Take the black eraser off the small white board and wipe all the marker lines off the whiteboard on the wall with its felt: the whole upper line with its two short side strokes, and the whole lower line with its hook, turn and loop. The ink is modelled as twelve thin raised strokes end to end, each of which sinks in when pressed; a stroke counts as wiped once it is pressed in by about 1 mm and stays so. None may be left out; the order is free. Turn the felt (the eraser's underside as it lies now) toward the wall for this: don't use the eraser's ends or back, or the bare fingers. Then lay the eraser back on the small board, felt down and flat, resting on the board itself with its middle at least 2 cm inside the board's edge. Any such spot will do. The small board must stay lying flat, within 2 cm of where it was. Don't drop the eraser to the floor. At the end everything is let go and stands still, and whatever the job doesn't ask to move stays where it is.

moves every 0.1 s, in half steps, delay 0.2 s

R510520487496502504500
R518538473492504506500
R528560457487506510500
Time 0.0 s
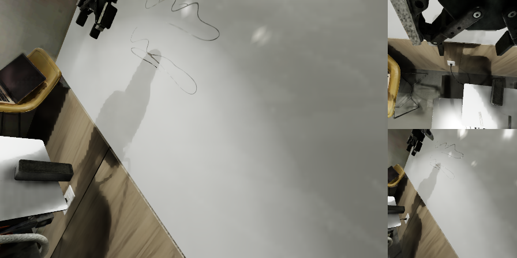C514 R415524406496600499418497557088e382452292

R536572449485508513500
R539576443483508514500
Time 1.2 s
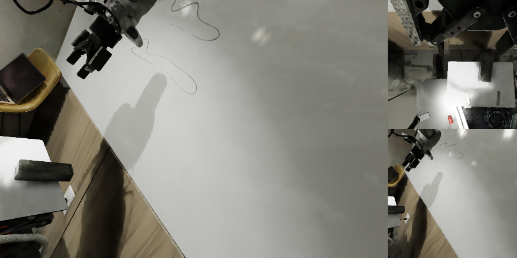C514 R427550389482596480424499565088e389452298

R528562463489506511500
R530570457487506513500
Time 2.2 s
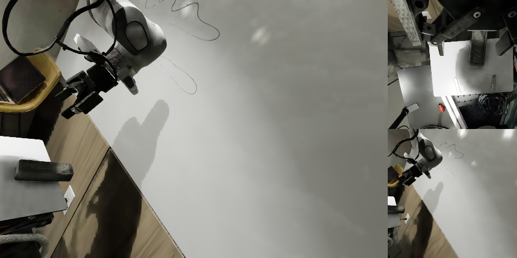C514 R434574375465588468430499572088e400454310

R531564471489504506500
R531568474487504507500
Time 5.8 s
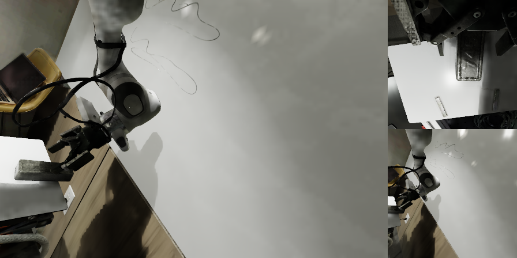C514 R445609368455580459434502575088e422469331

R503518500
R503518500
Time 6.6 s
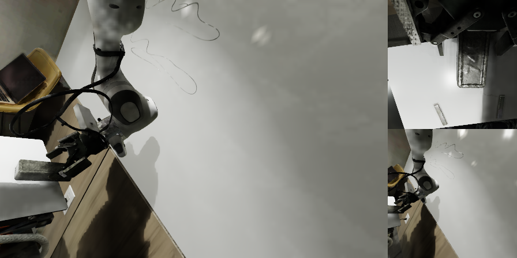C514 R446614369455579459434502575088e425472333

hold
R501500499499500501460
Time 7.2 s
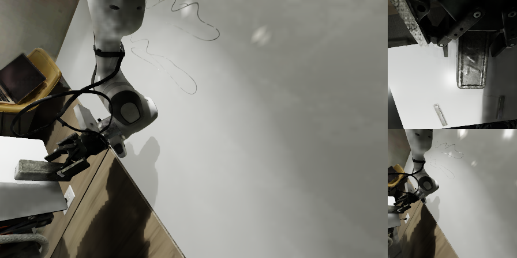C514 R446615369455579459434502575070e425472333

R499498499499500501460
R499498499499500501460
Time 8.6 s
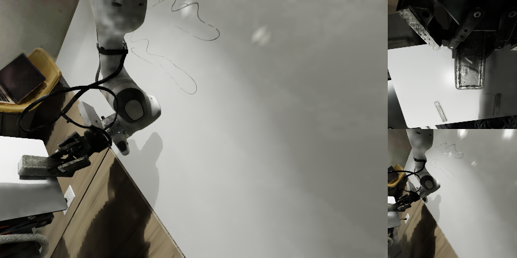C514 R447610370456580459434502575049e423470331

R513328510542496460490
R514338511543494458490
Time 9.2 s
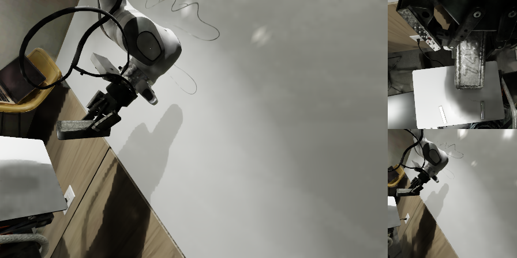C514 R455573376478596481433499574049e401454307

R526358528542496457490
R527358529543496458490
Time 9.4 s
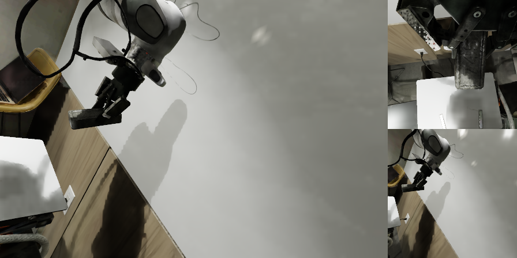C514 R458562379487599490432499573049e394452300

R529360531543494458490
R530362532543494458490
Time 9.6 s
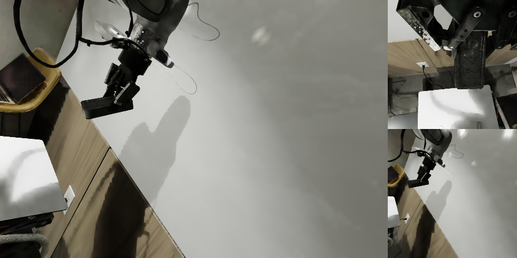C514 R461551381497600499431498572049e388452293

R534362533542494460490
R536362535542494460490
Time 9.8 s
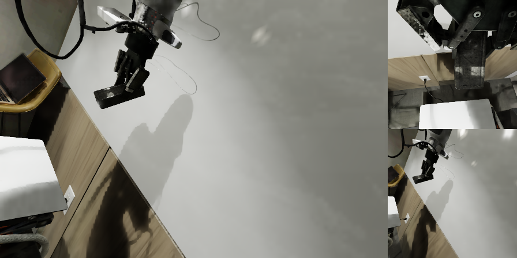C514 R464540384507599509430498571049e383452288

R540362536542494460490
R542360538540494458490
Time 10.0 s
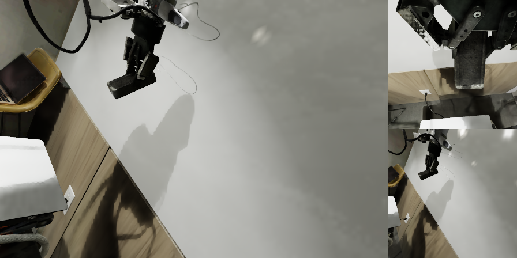C514 R466532386514598517429498571049e380453284

R544358540540494458490
R546356542540496461490
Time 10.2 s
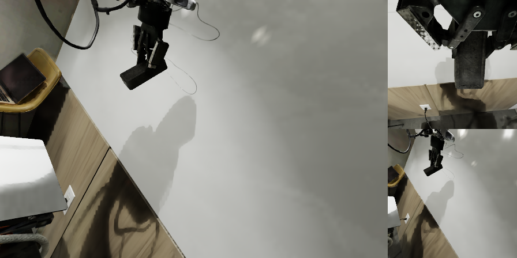C514 R470519390524593529428498569049e376454280

R547356546540496461490
R552356547540494461490
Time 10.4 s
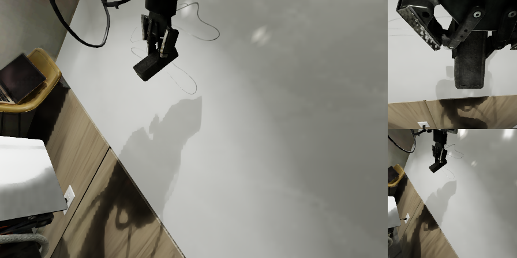C514 R473509393533587538427498568049e375454278

R553356552540494461490
R553358554540494461490
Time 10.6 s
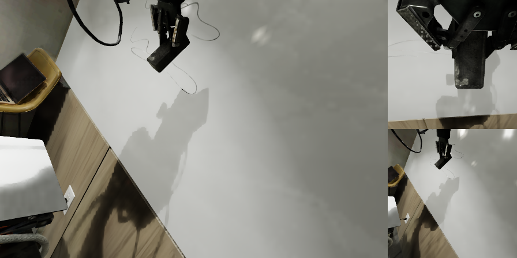C514 R477498396540579546426498567049e374455277

R553362560533496468490
R555368567525496477490
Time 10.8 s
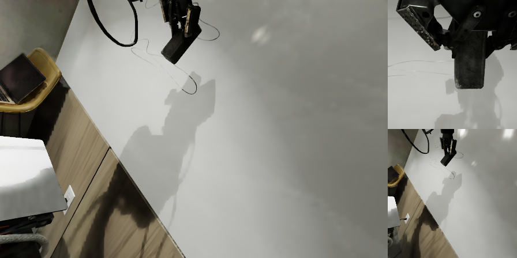C514 R481488400547570553425499567049e374455277

R552390567517496486490
R551408566511496491490
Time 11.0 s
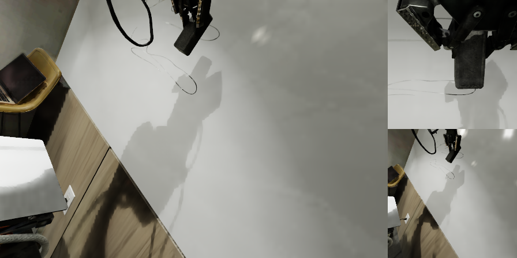C514 R485478403552562559425500566049e375454277

R539442552507496496490
R522468538
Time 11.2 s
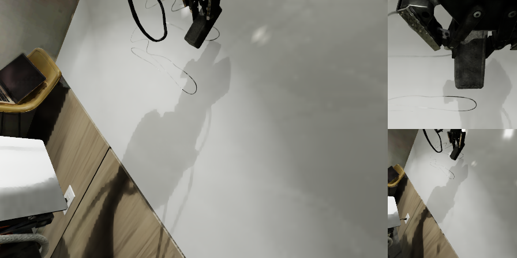C514 R488470406554558561425500566049e377454280

R509486525
R499492516
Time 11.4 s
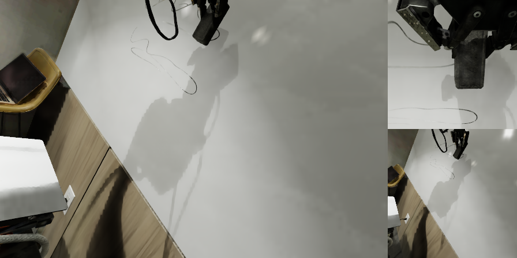C514 R491466409555557562425501566049e380453283

R495492511
R493492510
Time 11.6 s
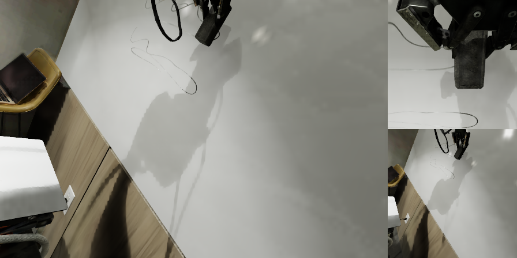C514 R492466410555557562425501566049e381452284

R493494507
R496496504
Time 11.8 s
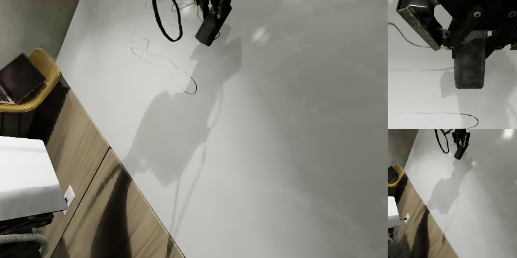C514 R492465411554556562424501565049e382452284

hold
hold
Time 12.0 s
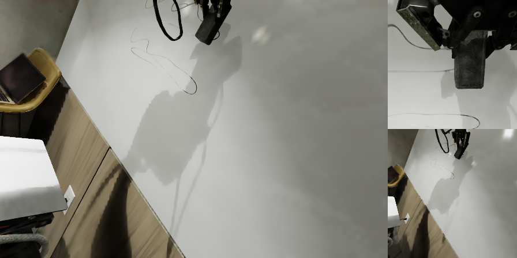C514 R492464411554556563424501565049e382452284

hold
hold
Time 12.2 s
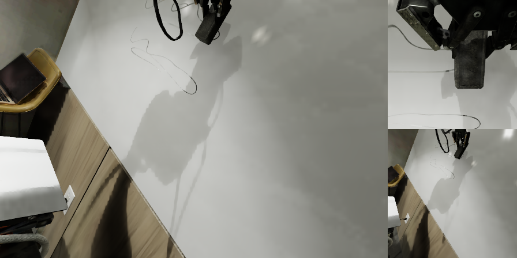C514 R492464411554556563424500565049e382452284

hold
R503500506
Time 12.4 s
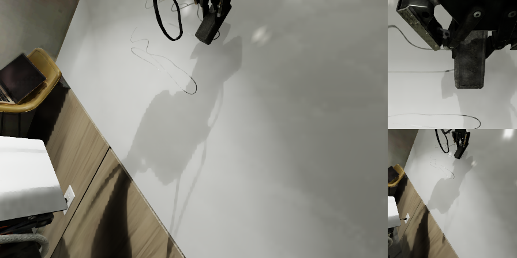C514 R492464411553556563424500565049e382452284

R506500511
R510500515
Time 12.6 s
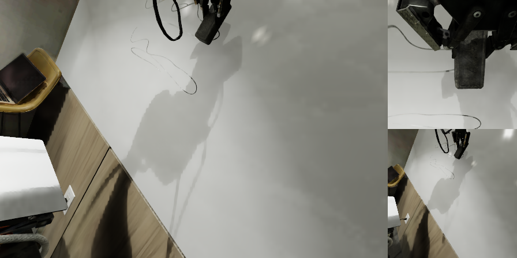C514 R492464412553556563424500565049e382452284

R512500520
R512500520
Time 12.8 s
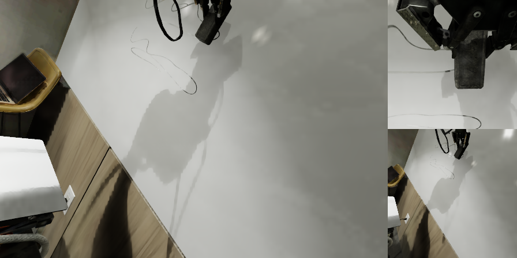C514 R492464412553556563424500565049e382452285

R513498521
R512498520
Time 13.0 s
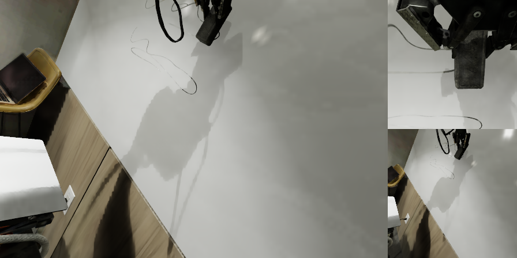C514 R493465413553556563424500564049e383452286

R512496520
R512498520
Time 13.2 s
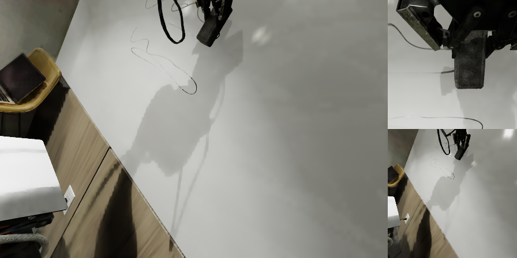C514 R494465414553556563423500564049e384452287

R514498520
R514498520
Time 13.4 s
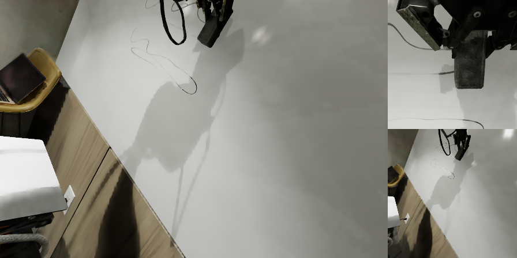C514 R494465416553557563423500564049e385452288

R514496520
R514496520
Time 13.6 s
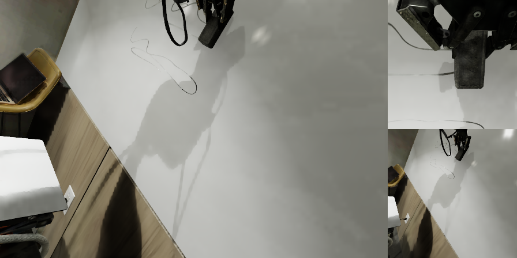C514 R495465417553557563423500564049e386452289

R514496520
R514496520
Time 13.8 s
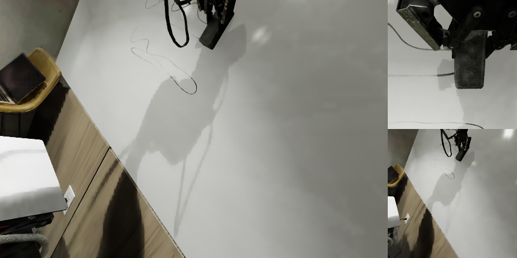C514 R496465418553557563423500564049e387452290

R514496520
R500500500500500500490
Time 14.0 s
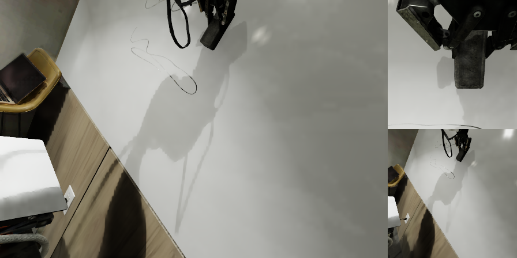C514 R497465419553557563423500564049e388452291

hold
hold
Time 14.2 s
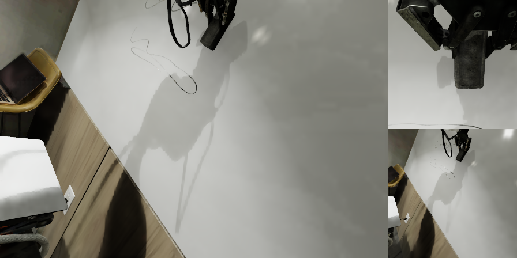C514 R497465419553557563423500564049e388452291

hold
R496500518
R494500538
R473500557
R450500577
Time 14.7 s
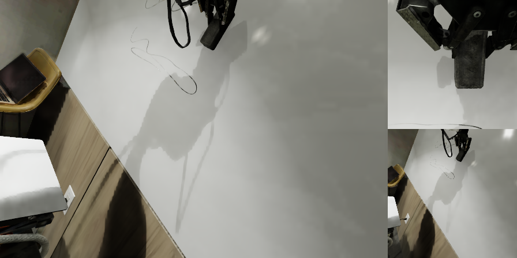C514 R497465419553557563423500564049e388452291

R443498584
R434496592504502496490
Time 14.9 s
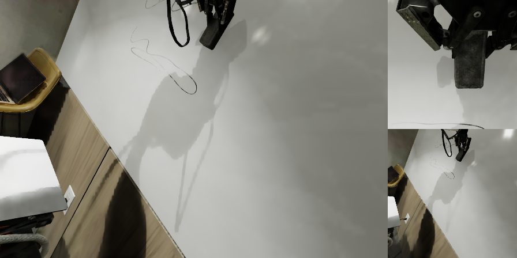C514 R495465420552558563423500564049e388452291

R432494590506502494490
R434494592506504494490
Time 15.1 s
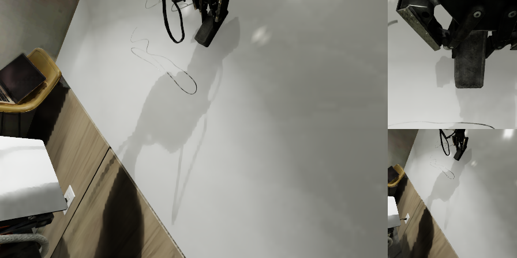C514 R490465424552558563423500564049e387452292

R453494574507504496490
R457494573506504497490
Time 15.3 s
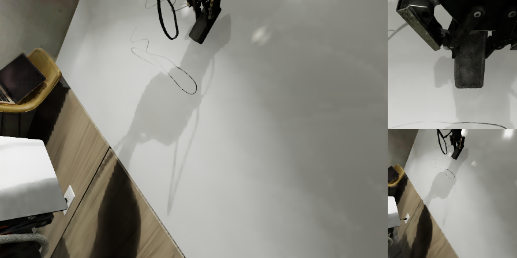C514 R484465429552558563423501564049e387452293

R456496574506504497490
R448496583506502497490
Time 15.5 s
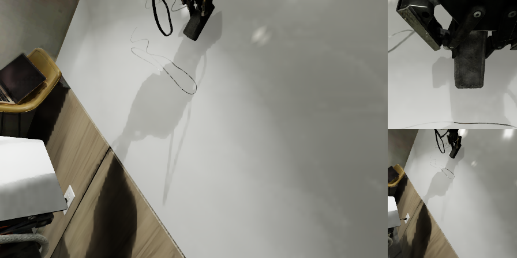C514 R479465434552558563423501564049e386452294

R457496576506502497490
R455496579506502497490
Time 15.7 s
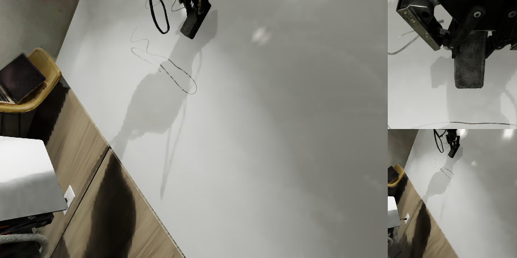C514 R475465437553558562423501564049e386452295

R453494580506502497490
R443494587506502497490
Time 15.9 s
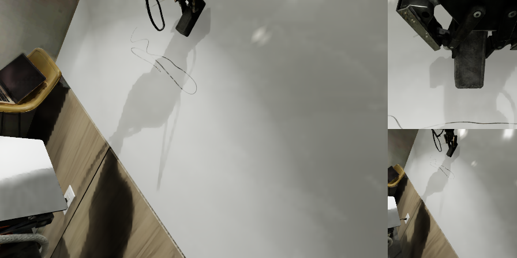C514 R471465441553558563423501564049e386452297

R455494579506500497490
R453494580506500497490
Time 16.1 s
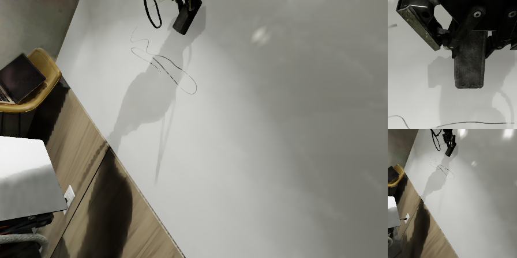C514 R467465444553557562424501565049e386452298

R452492581506500497490
R443492590507500498490
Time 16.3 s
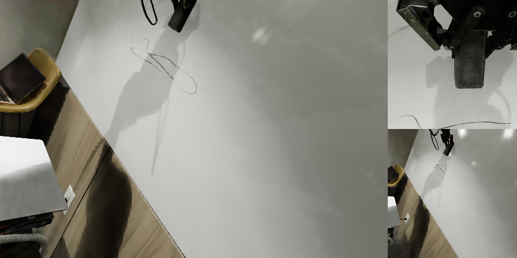C514 R462465448553558562423501564049e387452300

R455492579507500498490
R452492581507500498490
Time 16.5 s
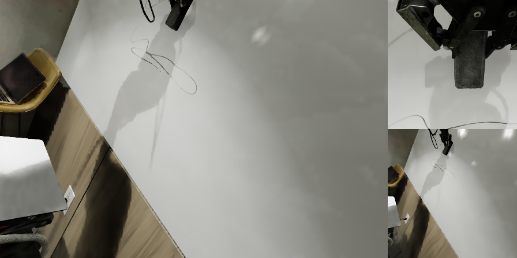C514 R458465452554558562424502565049e387452302

R449492584507500498490
R438492593508500500490
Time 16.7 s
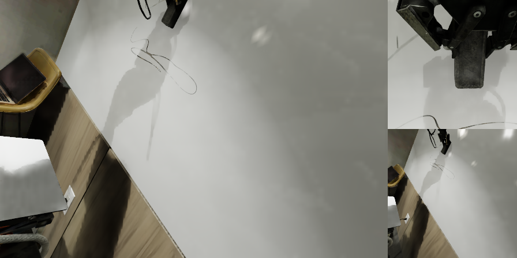C514 R453465456554558562424502565049e388453304

R449494584508498500490
R449496587508498500490
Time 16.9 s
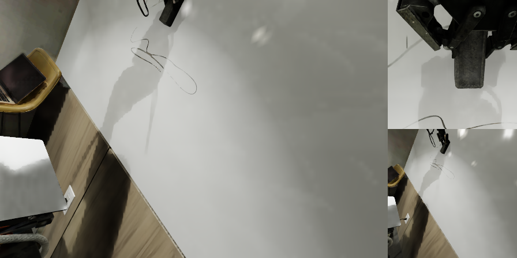C514 R450465458554558561424503565049e389453305

R449494587508500500490
R438494596508500500490
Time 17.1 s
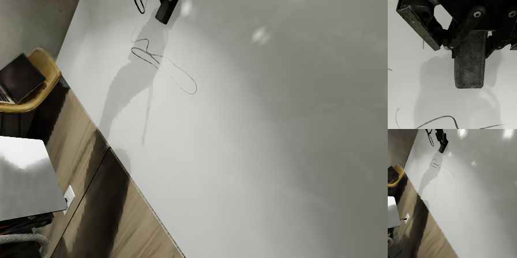C514 R444465463554557561424503565049e390453309

R450494586510498501490
R449496587509498503490
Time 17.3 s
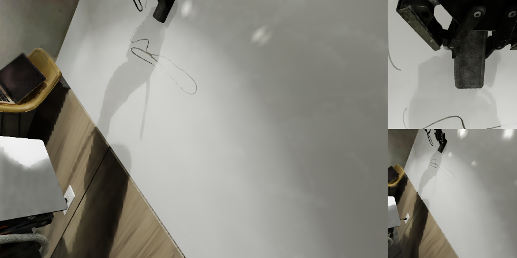C514 R440464467555557561424503565049e392454311

R449494587508500500490
R441492596508500500490
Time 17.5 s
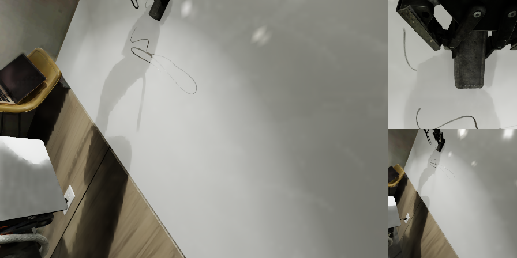C514 R435465471554558561424503565049e393455315

R452496587510498501490
R452502587510498501490
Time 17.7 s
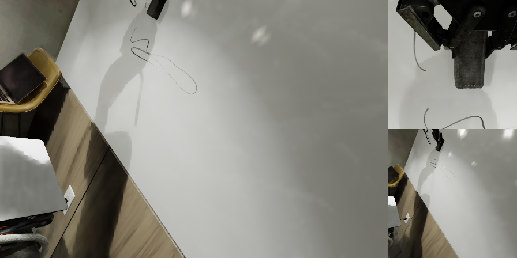C514 R431464474555558561424503565049e394456319

R452504587510500501490
R442506594510500501490
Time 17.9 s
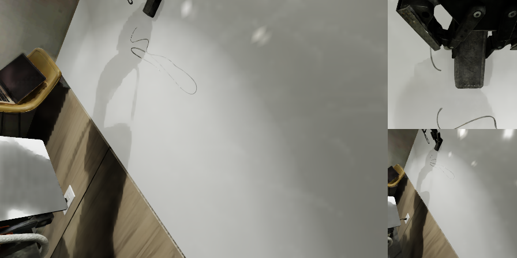C514 R426465479554558561424503565049e395458323

R455506584510498501490
R473532568510500501490
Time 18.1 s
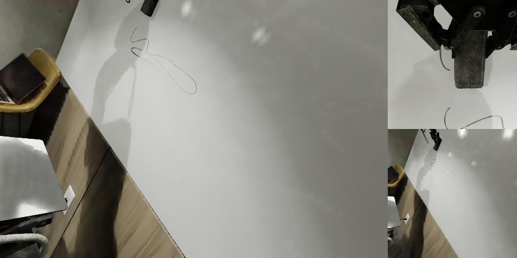C514 R422465482555558561424504565049e395460327

R492558554510500501490
R499578544508500500490
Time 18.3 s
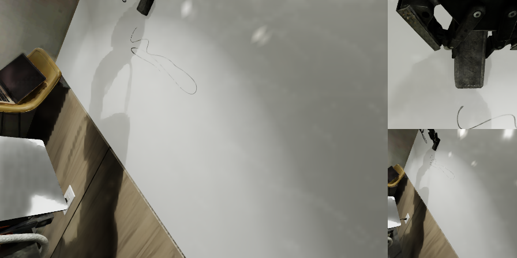C514 R417466486554558561424503565049e395462331

R503570537508500500490
R509584528510498498490
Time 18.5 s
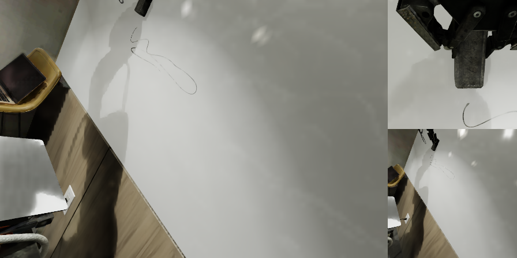C514 R415469488554558561424502565049e395463333

R513592521510498498490
R517604517508498497490
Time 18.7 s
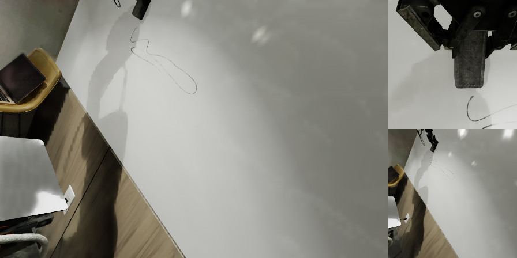C514 R414473489554558561424502565049e395463333

R524586510508500497490
R527588504508500497490
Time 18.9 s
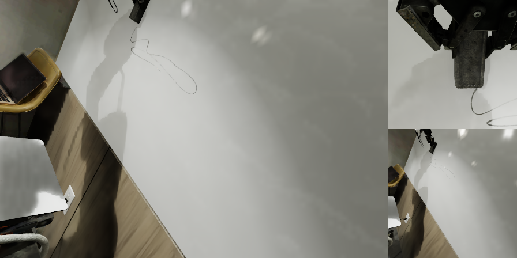C514 R412479490553558561424501565049e395463334

R530590501508500497490
R533602498507500496490
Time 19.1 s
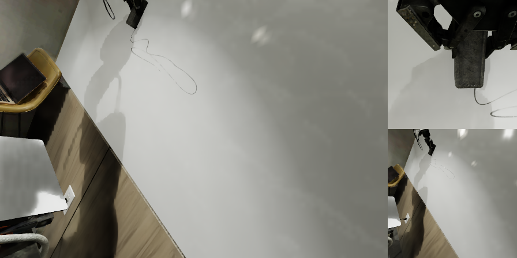C514 R412485491553558561424501565049e395463334

R531584497507500496490
R545580482507500496490
